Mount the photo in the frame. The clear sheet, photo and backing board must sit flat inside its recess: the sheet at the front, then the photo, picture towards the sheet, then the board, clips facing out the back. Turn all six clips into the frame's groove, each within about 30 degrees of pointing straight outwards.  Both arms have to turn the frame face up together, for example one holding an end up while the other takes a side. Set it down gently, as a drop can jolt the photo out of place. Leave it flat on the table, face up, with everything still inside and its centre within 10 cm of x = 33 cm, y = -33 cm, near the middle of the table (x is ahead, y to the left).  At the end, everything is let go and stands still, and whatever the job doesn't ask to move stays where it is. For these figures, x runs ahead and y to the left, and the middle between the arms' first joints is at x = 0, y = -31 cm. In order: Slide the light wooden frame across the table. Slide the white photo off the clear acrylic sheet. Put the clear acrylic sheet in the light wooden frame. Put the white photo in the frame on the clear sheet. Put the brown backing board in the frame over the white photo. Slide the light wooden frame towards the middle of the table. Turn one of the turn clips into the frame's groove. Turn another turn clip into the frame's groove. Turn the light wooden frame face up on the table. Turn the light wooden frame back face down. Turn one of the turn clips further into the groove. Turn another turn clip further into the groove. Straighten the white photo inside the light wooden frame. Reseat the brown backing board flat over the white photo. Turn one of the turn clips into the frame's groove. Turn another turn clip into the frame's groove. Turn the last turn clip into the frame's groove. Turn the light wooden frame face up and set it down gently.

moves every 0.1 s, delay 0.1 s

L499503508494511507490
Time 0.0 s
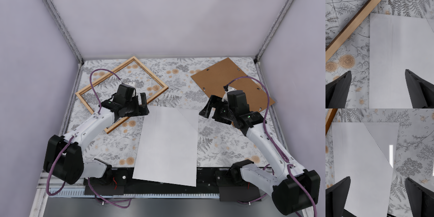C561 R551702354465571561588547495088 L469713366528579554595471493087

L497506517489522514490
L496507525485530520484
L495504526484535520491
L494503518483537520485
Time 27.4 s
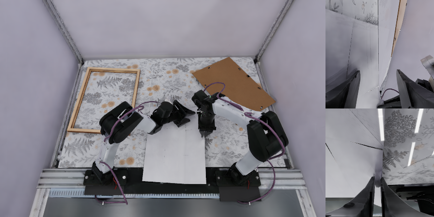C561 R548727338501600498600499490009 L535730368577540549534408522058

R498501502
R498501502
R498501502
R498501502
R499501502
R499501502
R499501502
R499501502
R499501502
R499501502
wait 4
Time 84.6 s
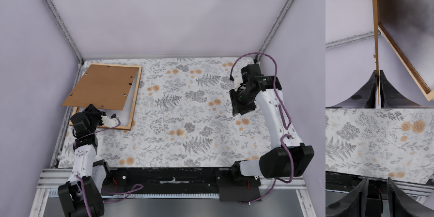C561 R580691350496597525599499516030 L414703371510534593496594466003

L500505499
L500503499
L500503499
hold
L499502499
L500502499
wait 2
L499502499
L499502499
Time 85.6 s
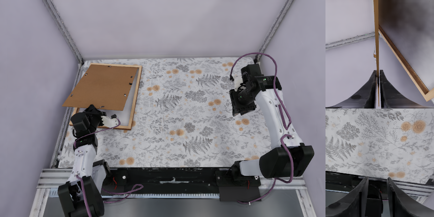C561 R580691350496597525599499516030 L414704370511535593497594465003

L499502499
L501497499500500501498
L502492499
L503487499500499503497
L503481500501499504497
L502477502502498505497
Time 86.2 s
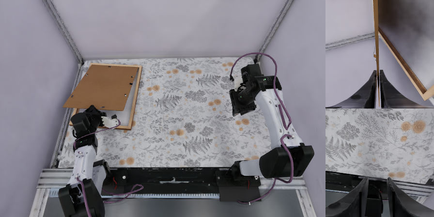C561 R580691350496597525599499516030 L416704369512538592499593462003

L499472503503498508498
L497474504504497508498
L497477503505498508497
L498480503506498508497
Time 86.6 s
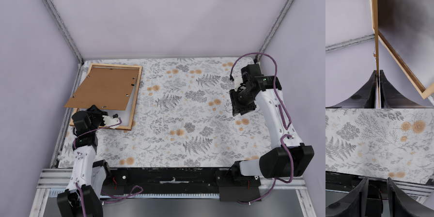C561 R580691350496597525599499516030 L418702369512540591498592460003

L498481503506499508497
L497482504507499508497
L496482505507499508497
L496482505507499508497
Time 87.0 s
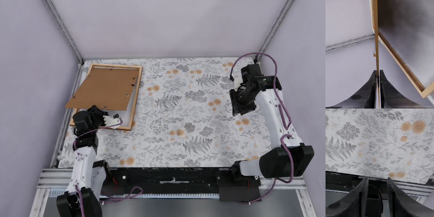C561 R580691350496597525599499516030 L419702368512540591498591460003

L496482505507499508497
L495482505507499508497
L495482505507499508497
L495483505507499508497
